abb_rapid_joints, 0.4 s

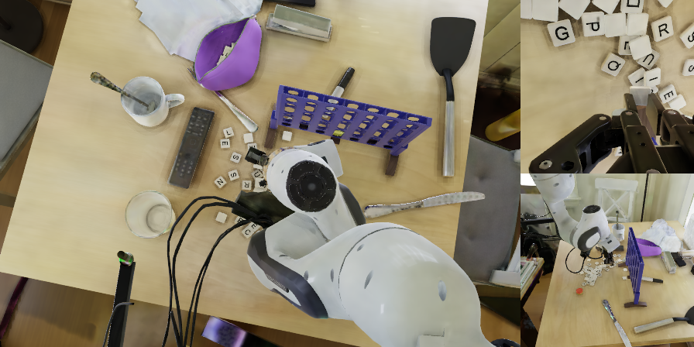R joints 9 31 13 -135 -34 181 55, 484 281 48, 21 22 -95, -1 98 22, 17. Camera 297 236 1051, 16 6 -99, 39 -92 1
MoveAbsJ [8.5,31.0,13.3,-134.8,-34.1,181.1,55.1], vmax, fine, tool0;
g_MoveTo 16.9;

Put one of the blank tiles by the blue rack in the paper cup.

MoveAbsJ [-13.9,22.5,39.3,-143.1,-36.5,175.9,28.5], vmax, fine, tool0;
g_MoveTo 0.0;
